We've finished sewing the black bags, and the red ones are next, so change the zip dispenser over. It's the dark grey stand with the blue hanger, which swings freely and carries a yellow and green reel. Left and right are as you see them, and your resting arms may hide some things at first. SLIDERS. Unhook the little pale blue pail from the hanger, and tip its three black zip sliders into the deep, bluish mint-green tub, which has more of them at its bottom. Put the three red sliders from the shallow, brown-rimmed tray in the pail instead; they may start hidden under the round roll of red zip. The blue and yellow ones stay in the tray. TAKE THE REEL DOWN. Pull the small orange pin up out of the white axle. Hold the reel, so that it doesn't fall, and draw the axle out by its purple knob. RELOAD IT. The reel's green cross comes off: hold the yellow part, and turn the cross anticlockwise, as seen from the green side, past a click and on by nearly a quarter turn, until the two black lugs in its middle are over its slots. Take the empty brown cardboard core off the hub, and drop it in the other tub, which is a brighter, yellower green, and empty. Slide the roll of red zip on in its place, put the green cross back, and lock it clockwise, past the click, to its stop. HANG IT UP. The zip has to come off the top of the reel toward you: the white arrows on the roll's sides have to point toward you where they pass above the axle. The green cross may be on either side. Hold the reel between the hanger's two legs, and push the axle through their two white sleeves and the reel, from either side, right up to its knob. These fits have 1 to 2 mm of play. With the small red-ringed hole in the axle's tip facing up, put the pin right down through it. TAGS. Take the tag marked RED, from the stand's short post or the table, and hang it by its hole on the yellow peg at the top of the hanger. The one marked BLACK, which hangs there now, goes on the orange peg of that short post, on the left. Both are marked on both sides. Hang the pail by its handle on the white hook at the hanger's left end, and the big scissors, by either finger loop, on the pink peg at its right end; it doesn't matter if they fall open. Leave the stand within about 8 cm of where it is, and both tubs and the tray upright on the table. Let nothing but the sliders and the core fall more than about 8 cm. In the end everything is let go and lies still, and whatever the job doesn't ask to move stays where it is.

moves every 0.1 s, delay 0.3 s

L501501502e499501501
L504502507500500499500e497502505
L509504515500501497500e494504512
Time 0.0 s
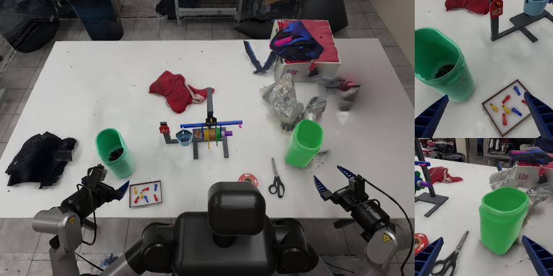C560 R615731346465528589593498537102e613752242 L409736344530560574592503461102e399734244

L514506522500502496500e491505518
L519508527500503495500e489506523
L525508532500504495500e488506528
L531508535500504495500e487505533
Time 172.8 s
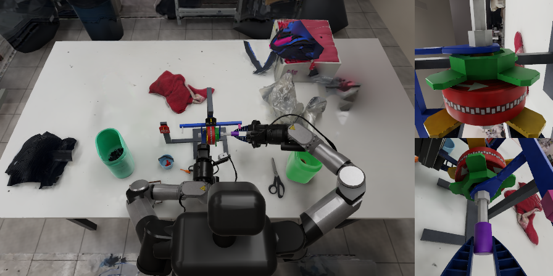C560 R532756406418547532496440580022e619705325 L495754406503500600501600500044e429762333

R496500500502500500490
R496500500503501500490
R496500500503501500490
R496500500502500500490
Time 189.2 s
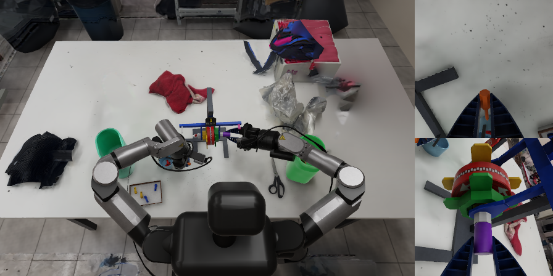C560 R522756406418540540496426567022e619707325 L475774376518598505475510404012e414696329

L503485511503491483490
L503485510503491483490
L504486510502491483490
L504486510502490483490
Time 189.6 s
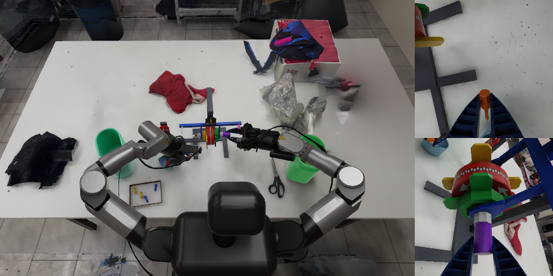C560 R522756406418540540496426567022e619707325 L476768381540591513491518402012e406699322

L503486510502491483490
L503486510502491483490
L503486511502490483490
L503486510502491484490
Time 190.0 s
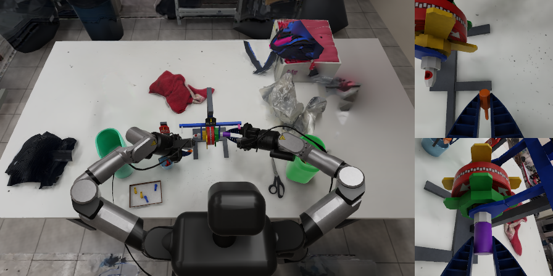C560 R522756406418540540496426567022e619707325 L478761386559577524510522403012e400701315

L502486510502491484490
L503486510503491483490
L503486510502491483490
L502487510501491483490
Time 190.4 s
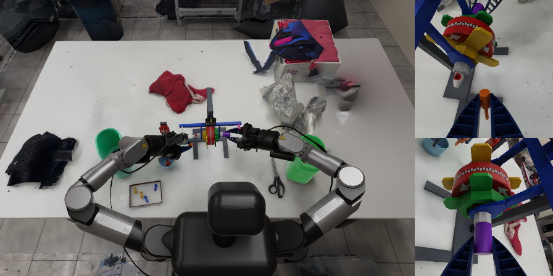C560 R522756406418540540496426567022e619707325 L480754391572560535528522406012e396703309

L502487511502491483490
L502488510502490483490
L503488510501490483490
L503488509501491483490
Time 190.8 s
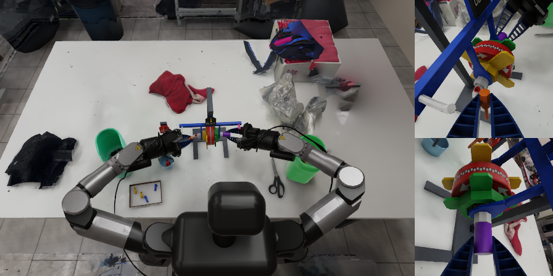C560 R522756406418540540496426567022e619707325 L481747395579539548544518412012e394706306

L502491507500493486490
L501494505499494489490
L501497503500497494490
hold
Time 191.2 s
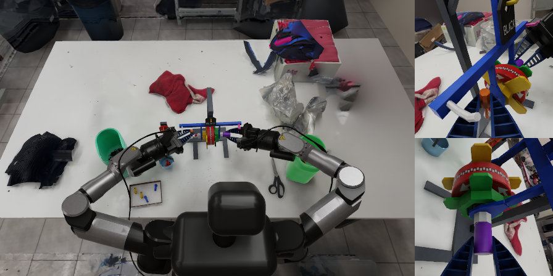C560 R522756406418540540496426567022e619707325 L482741400579518559558510419012e392712304

hold
hold
hold
L502501501
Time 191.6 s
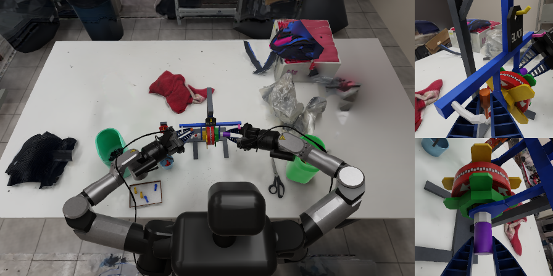C560 R522756406418540540496426567022e619707325 L482740401577512562562505422012e391717304

L503501501
L503501502
L503501502
L503502502
L503501501
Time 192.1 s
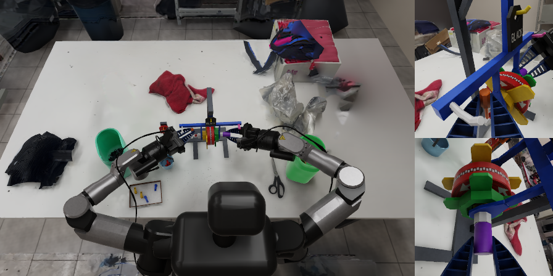C560 R522756406418540540496426567022e619707325 L483740401578512562562505422012e391718304

L503501501
L504501501
L504502501500501501490
L504501501
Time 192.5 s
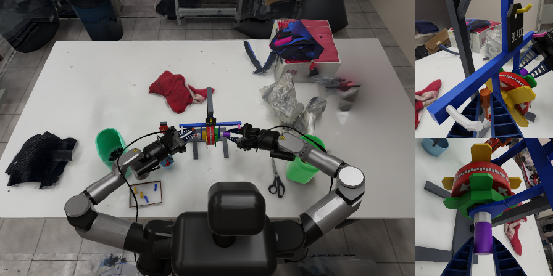C560 R522756406418540540496426567022e619707325 L484741402577512562562505422012e392719306

L503500502
L503501502
L501503501
L500503501
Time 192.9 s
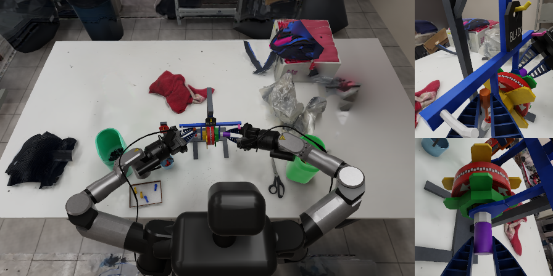C560 R522756406418540540496426567022e619707325 L485741402578513561561505421012e392719307

L500504501
L500504501
L500505500
L499505501
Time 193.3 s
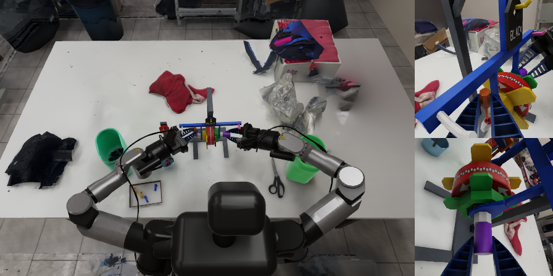C560 R522756406418540540496426567022e619707325 L486742402578512561561505421012e392720307

L499505501
L500504500
L500504500
L500504500
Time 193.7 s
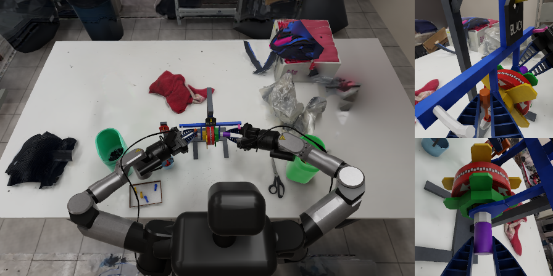C560 R522756406418540540496426567022e619707325 L486744403578513561561505421012e392721308

L500504500
L500504500
L500503501
L499503501
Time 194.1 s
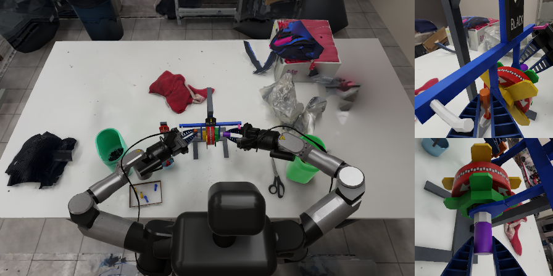C560 R522756406418540540496426567022e619707325 L486745403578513561561505421012e392723308

L499504501
L500505500
L500505500
L500504500
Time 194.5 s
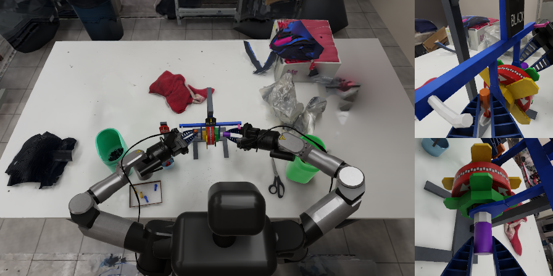C560 R522756406418540540496426567022e619707325 L486746403578513561561505421012e392724308

L500504501
L500504501
L499505501
L499505500
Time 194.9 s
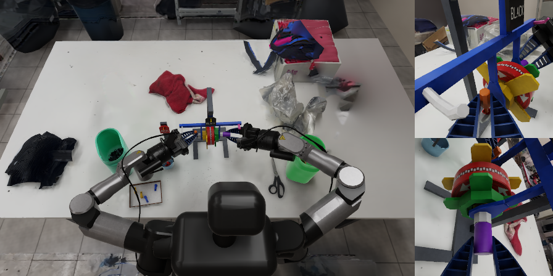C560 R522756406418540540496426567022e619707325 L486748403578512561561505421012e392725308

L500504500
L500504500
L500504501
L500503501
